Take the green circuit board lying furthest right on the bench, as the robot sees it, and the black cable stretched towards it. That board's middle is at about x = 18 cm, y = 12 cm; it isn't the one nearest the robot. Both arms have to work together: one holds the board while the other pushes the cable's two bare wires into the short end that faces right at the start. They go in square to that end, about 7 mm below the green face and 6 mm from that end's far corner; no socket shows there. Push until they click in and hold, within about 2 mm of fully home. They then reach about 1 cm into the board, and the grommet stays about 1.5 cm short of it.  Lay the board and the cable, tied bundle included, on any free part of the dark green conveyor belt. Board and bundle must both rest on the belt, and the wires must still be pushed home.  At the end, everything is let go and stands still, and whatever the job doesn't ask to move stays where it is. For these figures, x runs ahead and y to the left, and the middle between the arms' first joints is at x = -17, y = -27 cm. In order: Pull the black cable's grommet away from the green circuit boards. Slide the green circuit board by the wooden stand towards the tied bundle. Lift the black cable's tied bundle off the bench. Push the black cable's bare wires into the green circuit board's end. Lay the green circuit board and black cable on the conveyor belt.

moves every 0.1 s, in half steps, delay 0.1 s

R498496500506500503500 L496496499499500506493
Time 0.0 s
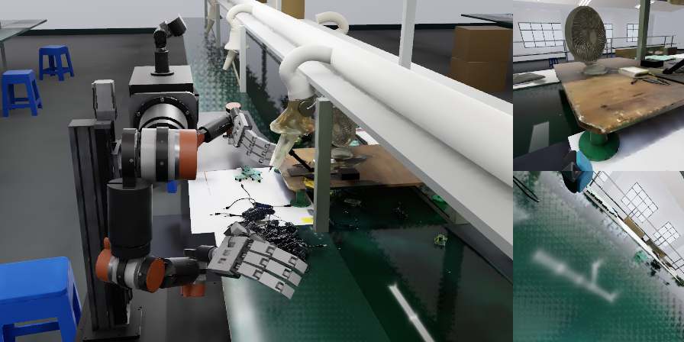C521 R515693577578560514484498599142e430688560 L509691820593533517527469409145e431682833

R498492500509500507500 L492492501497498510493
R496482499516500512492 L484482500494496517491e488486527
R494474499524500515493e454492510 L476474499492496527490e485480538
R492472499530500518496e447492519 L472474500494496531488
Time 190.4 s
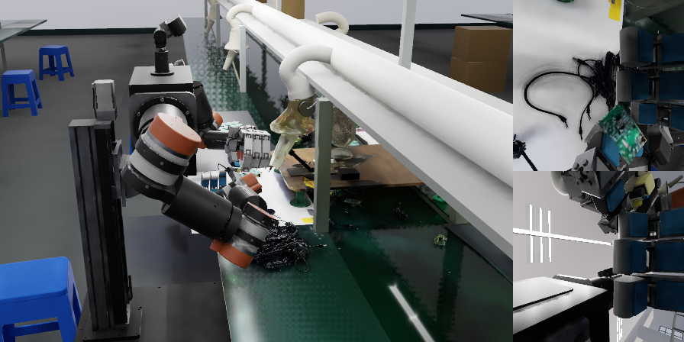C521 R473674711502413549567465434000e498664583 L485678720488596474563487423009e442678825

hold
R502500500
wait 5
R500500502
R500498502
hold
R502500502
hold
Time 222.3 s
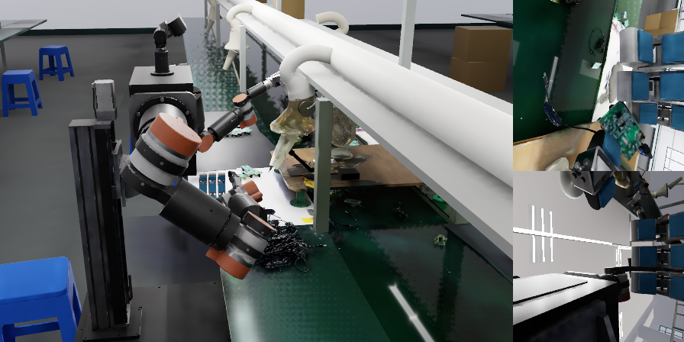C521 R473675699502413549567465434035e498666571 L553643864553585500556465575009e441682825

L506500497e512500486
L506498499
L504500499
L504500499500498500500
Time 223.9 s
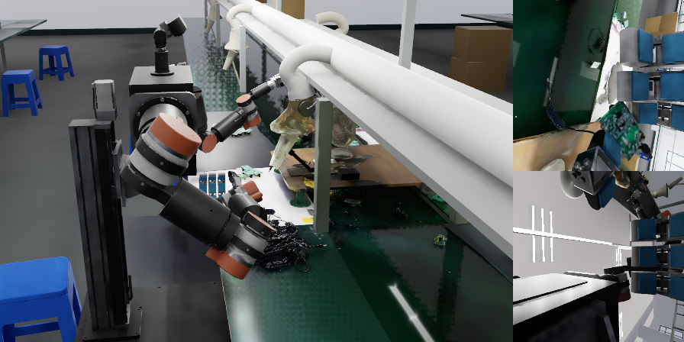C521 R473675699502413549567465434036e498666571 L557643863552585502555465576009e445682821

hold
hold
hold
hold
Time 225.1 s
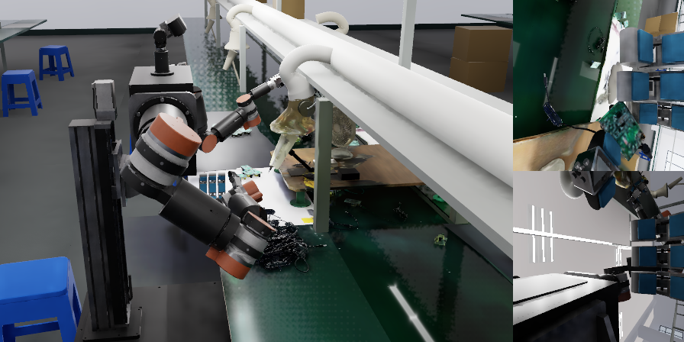C521 R473675699502413549567465434036e498666571 L557643863552585502555465576009e445682821

hold
hold
hold
hold
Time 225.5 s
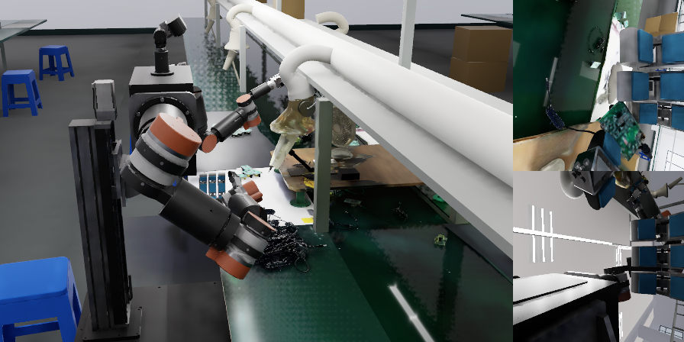C521 R473675699502413549567465434036e498666571 L557643863552585502555465576009e445682821

hold
hold
hold
hold
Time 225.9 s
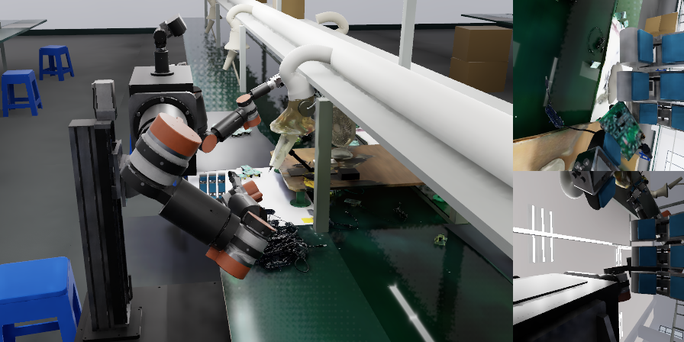C521 R473675699502413549567465434036e498666571 L557643863552585502555465576009e445682821

hold
hold
hold
hold
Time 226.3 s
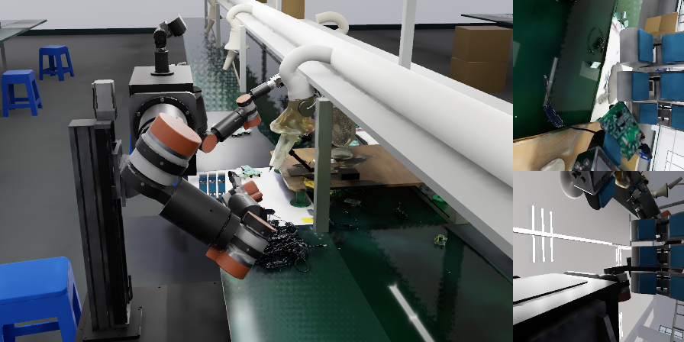C521 R473675699502413549567465434036e498666571 L557643863552585502555465576009e445682821

hold
hold
hold
hold
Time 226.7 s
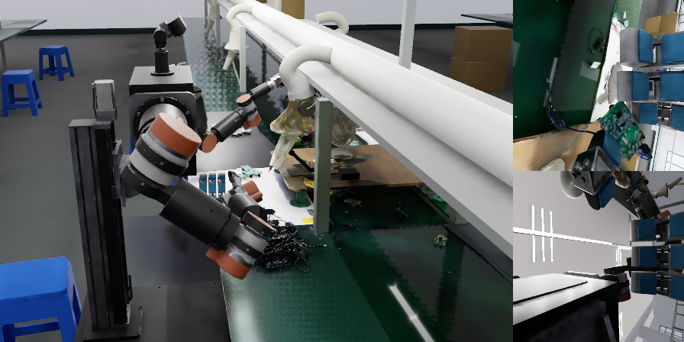C521 R473675699502413549567465434036e498666571 L557643863552585502555465576009e445682822

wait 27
L499510506501498504500
L496520512501498508500
L496524516503500508500
L496524516503500508500
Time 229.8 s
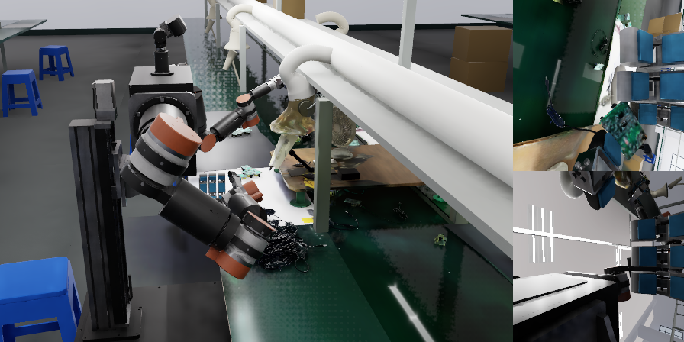C521 R473675699502413549567465434036e498666571 L557645864550587502555466576008e444682823

L496524514501500508500
L494524515503500508500
L494522515501500508500
L496524516501500508500
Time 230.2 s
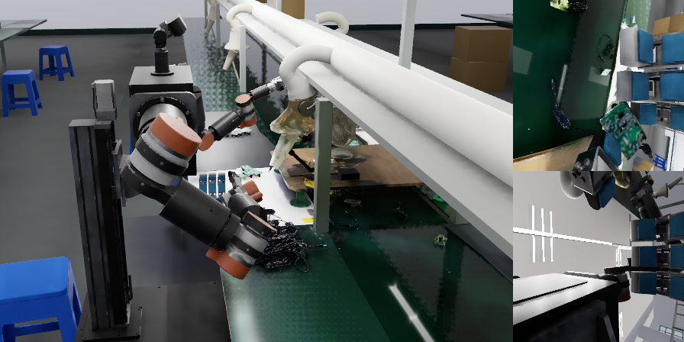C521 R473675699502413549567465434036e498666571 L556650867545589504557468576008e442681827

L496524514503500508500
L496524514501500508500
L496524516501500508500
L496524516503500508500
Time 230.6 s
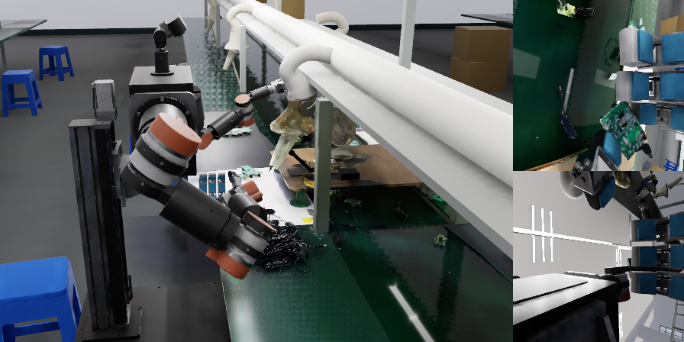C521 R473675699502413549567465434036e498666571 L555656870539592504559472575008e440681829

L496524514501500508500e502500500
L497516508e503500496
L497514510501498504500
L496522512501500506500
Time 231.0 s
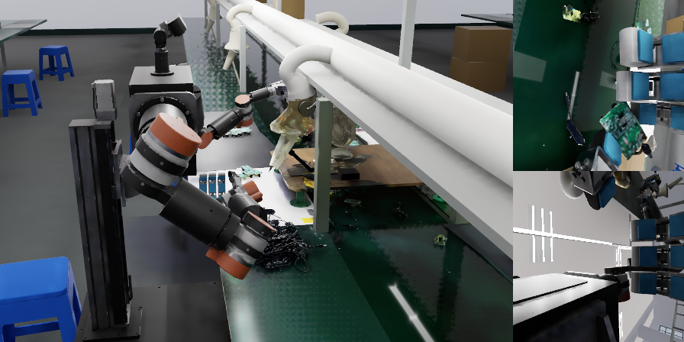C521 R473675699502413549567465434036e498666571 L554660873534594505561474575008e440680830

L496524514501500506500
L496524514501500508500
L496524514501500508500
L496524514501500506500
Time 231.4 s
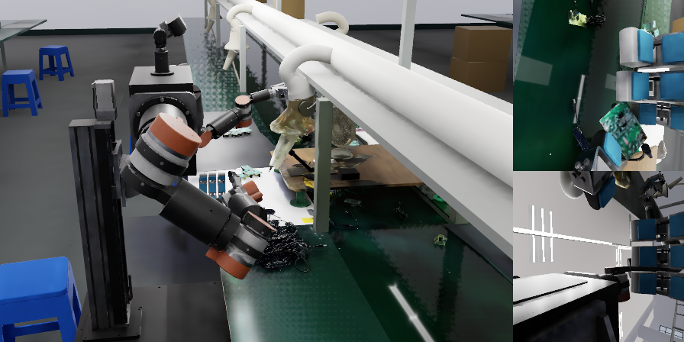C521 R473675699502413549567465434036e498666571 L553665875529595506562477575008e439680832

L496526512501500506500
L497514508
L499514508499500504500
L498522512499498506500
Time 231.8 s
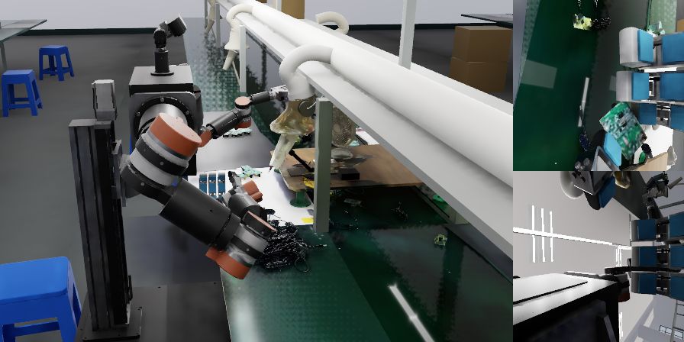C521 R473675699502413549567465434036e498666571 L553669878525597507563478575008e439679833

L496524512501498506500
L496524512501500506500
L496524514501500506500
L496524514501500506500
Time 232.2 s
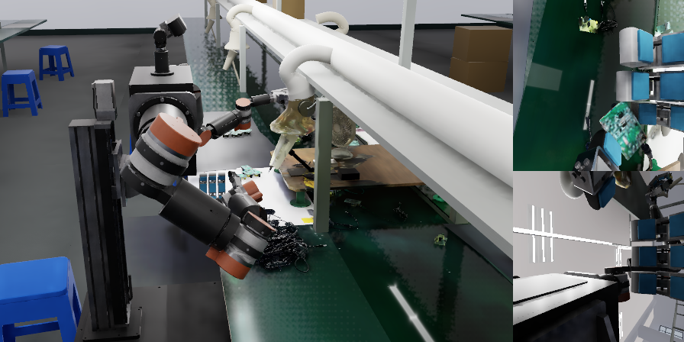C521 R473675699502413549567465434036e498666571 L552675881520598507563481575008e438679834

L498524512499500506500
L498524512499500506500
L498524512501500506500
L498524512
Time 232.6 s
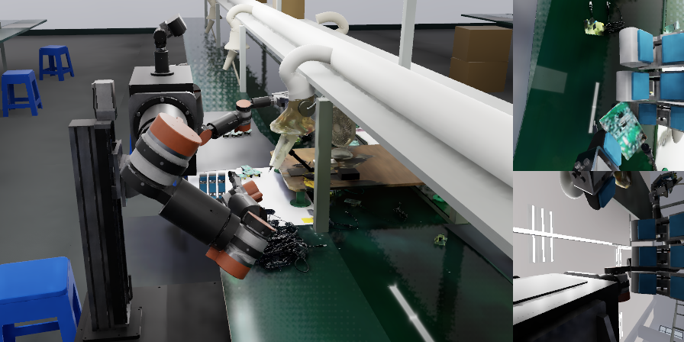C521 R473675699502413549567465434036e498666571 L551680883516598508564484575008e439678835

L498524512501500504500e512502489
L499524510
L498524512499498504500
L499522510
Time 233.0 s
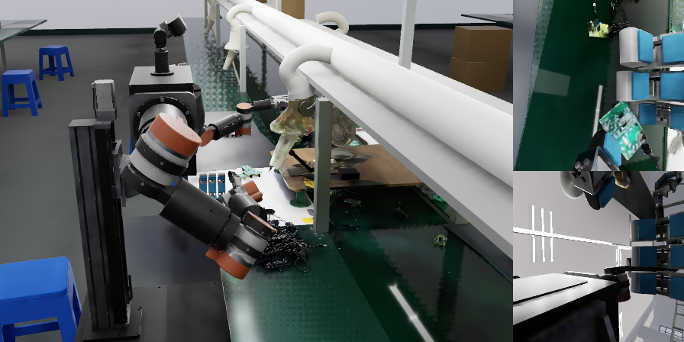C521 R473675699502413549567465434036e498666571 L551686886512599509564485575008e441678833

L499520510499500504500
L499522510
L499524510501500504500
L499526510
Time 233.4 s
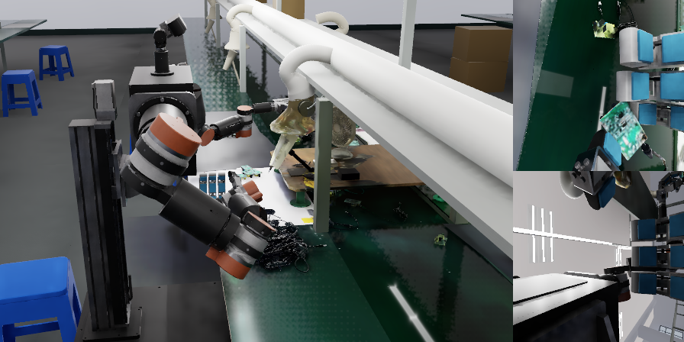C521 R473675699502413549567465434036e498666571 L551690888510599509564487576008e442678833

L498524512502500502500
L499524510499498504500
L499518508
L501520508
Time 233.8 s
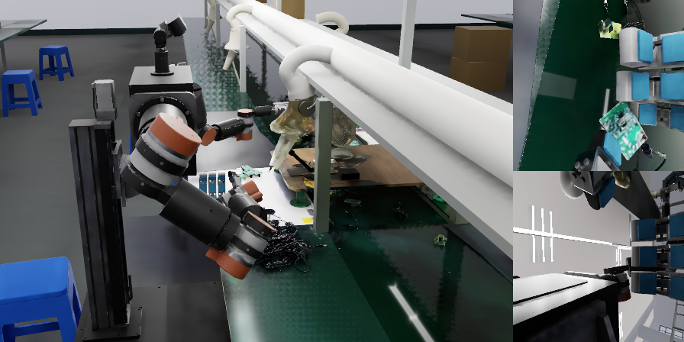C521 R473675699502413549567465434036e498666571 L550696891507599509564488576008e444677832

L501524510500500502500
L499522508
L499520508500500502500
L499520508499500504500
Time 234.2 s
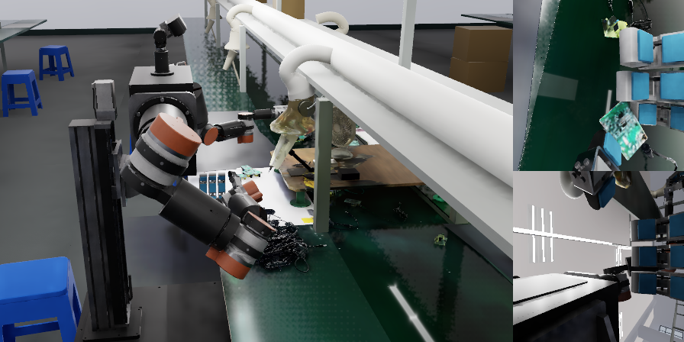C521 R473675699502413549567465434036e498666571 L550701892505599510564489576008e446677831

L499518508
L499510504
L502510502
L499514504
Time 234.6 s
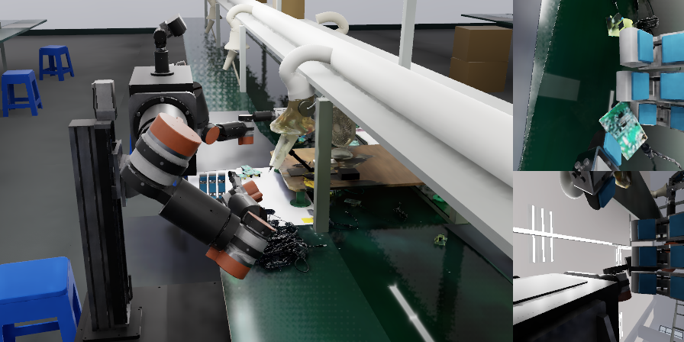C521 R473675699502413549567465434036e498666571 L550704894504599510564490576008e448676831

L499512504
L499510504
L500510502500500502500
L500510502
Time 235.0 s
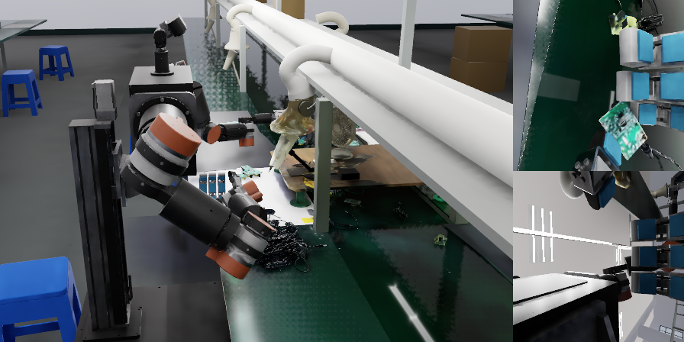C521 R473675699502413549567465434036e498666571 L550706895504599509564490576008e449675831

L500508502
L500506502
L500506502
L500506502
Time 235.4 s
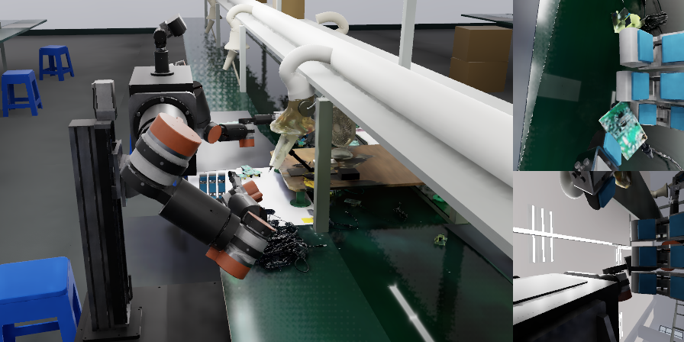C521 R473675699502413549567465434036e498666571 L550708895503599510565491576008e450675831

L500506500
L500506500
L500504500
L500504502
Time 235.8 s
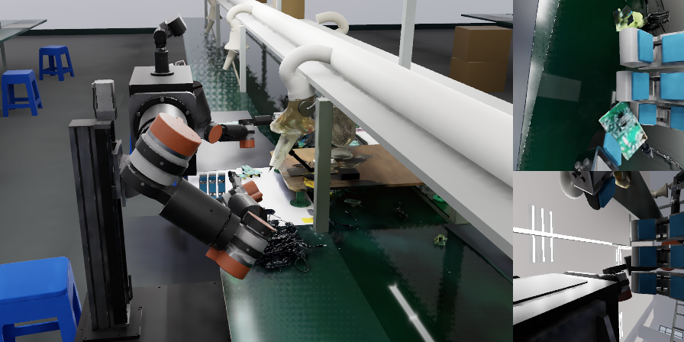C521 R473675699502413549567465434036e498666571 L550709895503600510564491576008e450674831

L500504502
L502504500
L500504500
L500502500
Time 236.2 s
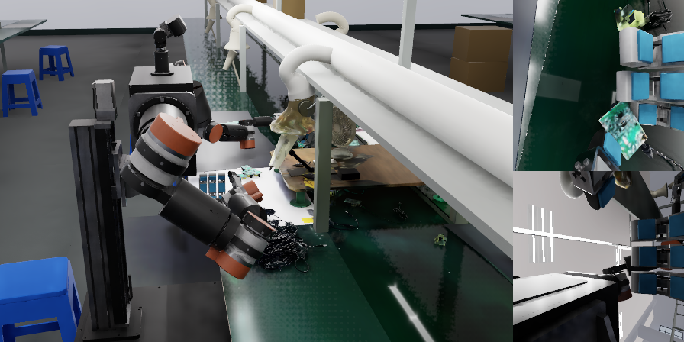C521 R473675699502413549567465434036e498666571 L550710895503600510564491576008e451674831

L500504502
L500504502
L500504500
L500504500
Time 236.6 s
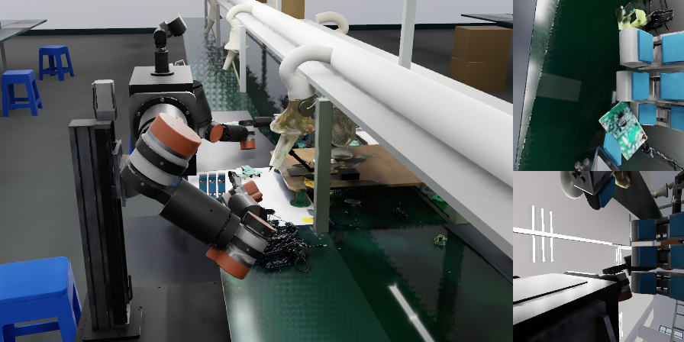C521 R473675699502413549567465434036e498666571 L550711895503600510564491576008e451674831

L500504502
hold
hold
hold
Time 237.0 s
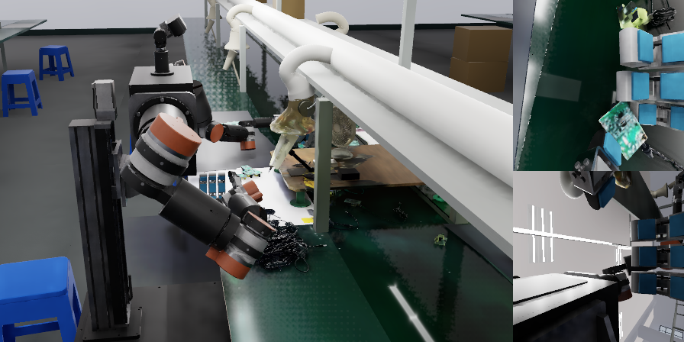C521 R473675699502413549567465434036e498666571 L550712896503600509564491576008e452674831

hold
L500502500
L500504500497500504500
hold
L500504500497500504500
L500506500495500505500
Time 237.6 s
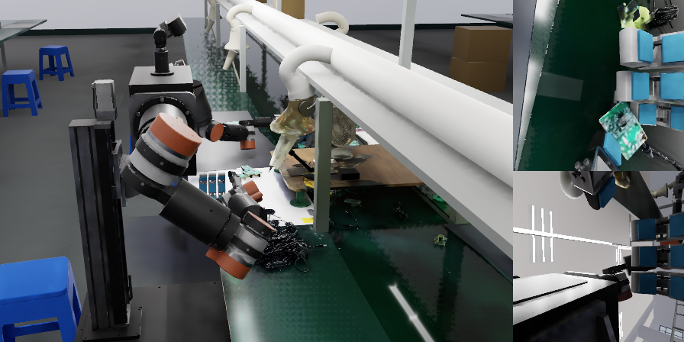C521 R473675699502413549567465434036e498666571 L550712896501600508565493576008e452673831

hold
L500502500
L500504500
L500506500
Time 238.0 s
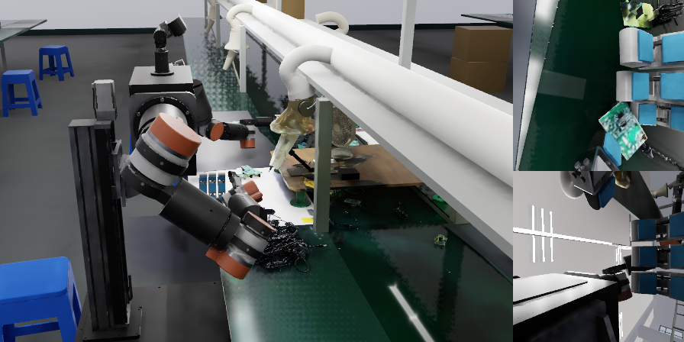C521 R473675699502413549567465434036e498666571 L550713896499600506565496576008e452672832

L500504500
L500504498
L500504500
L500504500
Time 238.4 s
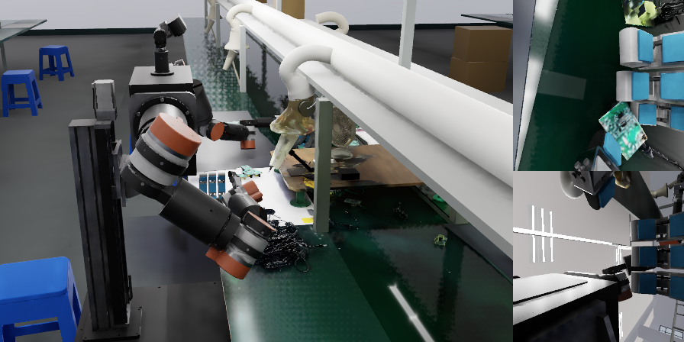C521 R473675699502413549567465434036e498666571 L550714896499600506565496576008e452672832

L500504500
hold
L500500500
hold
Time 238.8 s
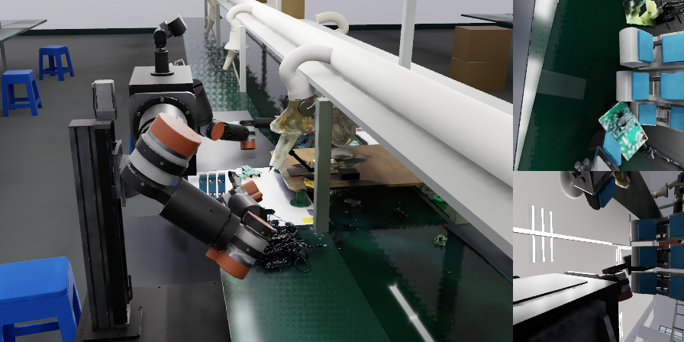C521 R473675699502413549567465434036e498666571 L550714896499600506565496576008e453672832

hold
hold
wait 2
L500500500500500500513
L500498500500500500513
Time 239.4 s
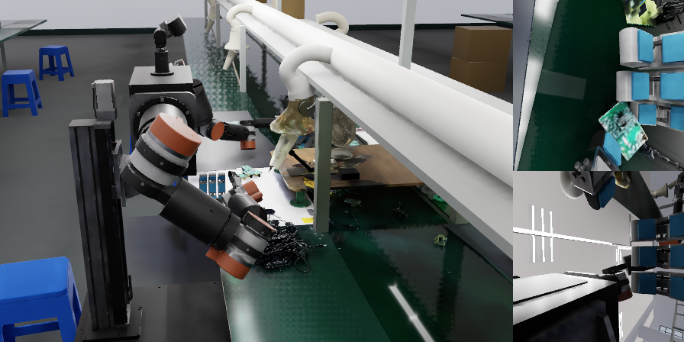C521 R473675699502413549567465434036e498666571 L550714896499600506565496576008e453672832

L500498500500500500513
L500498500500500500509
L500496500500500500513
L500496500500500500510
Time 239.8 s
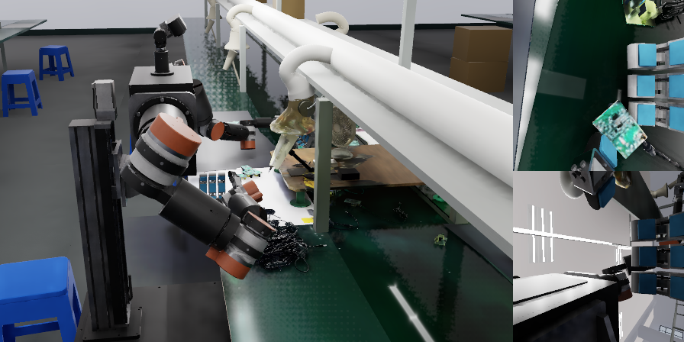C521 R473675699502413549567465434036e498666571 L550714896499600506565496576026e453672832

L498496500500500500513
L498494498500500500509
L498484498500500500510
L498474498500500500507
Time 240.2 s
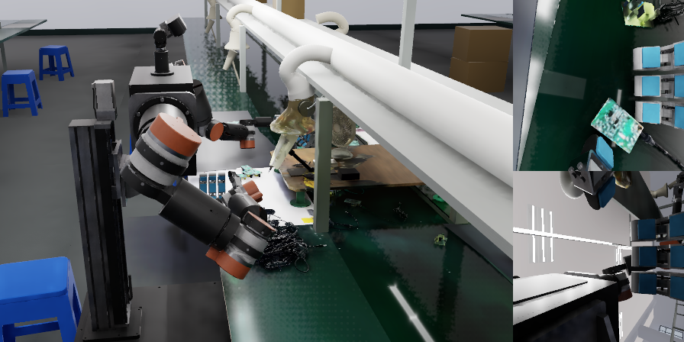C521 R473675699502413549567465434036e498666571 L550713895499600506565496576044e451673832

L493462495502500500507
L487452492502500500505
L481448489502500500506
L479446489502500500505
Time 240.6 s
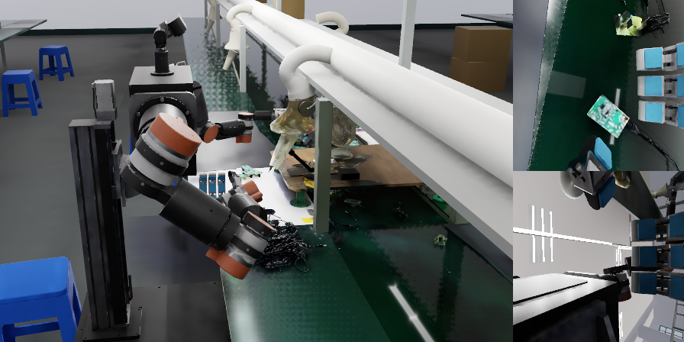C521 R473675699502413549567465434036e498666571 L548703894500600505564496576051e445675835

L483460492
L487474494
L492488497
hold
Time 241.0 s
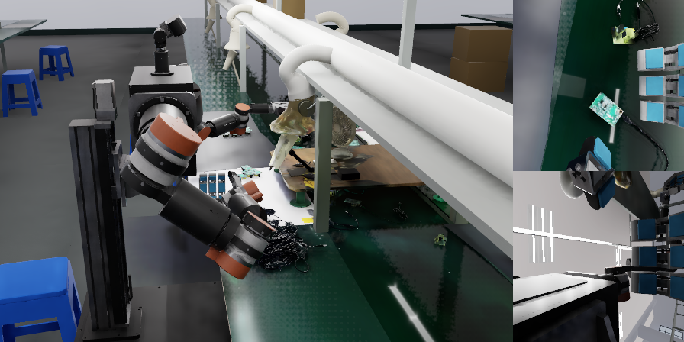C521 R473675699502413549567465434036e498666571 L545696892500600506564496576054e437676839

hold
hold
hold
hold
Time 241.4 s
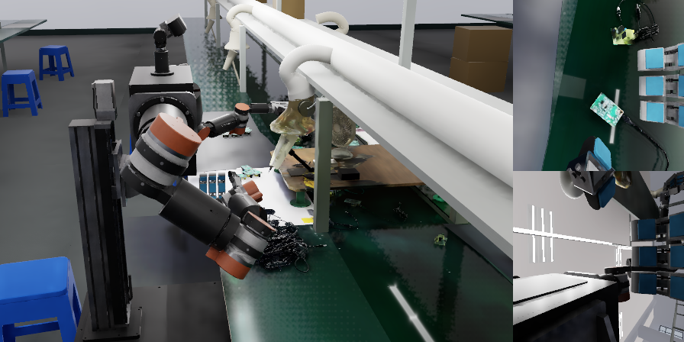C521 R473675699502413549567465434036e498666571 L545696892499600506565496576054e437676839

hold
hold
hold
hold
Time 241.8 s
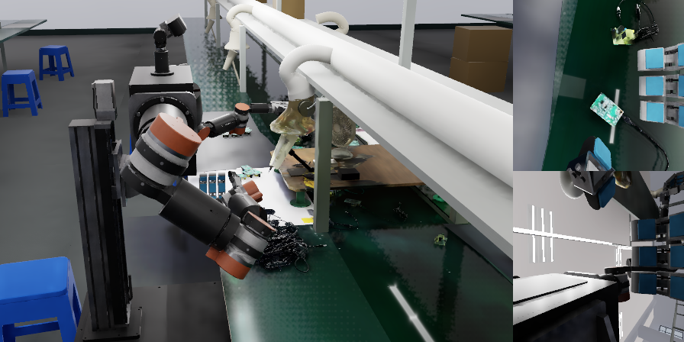C521 R473675699502413549567465434036e498666571 L545696892500600506564496576054e437676839

hold
hold
hold
hold
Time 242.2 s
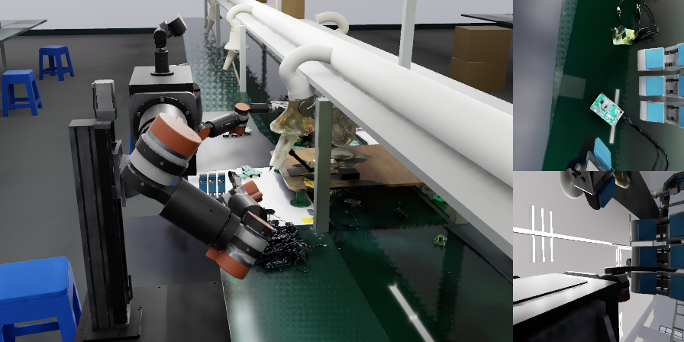C521 R473675699502413549567465434036e498666571 L545696892500600506564496576054e437676839

done
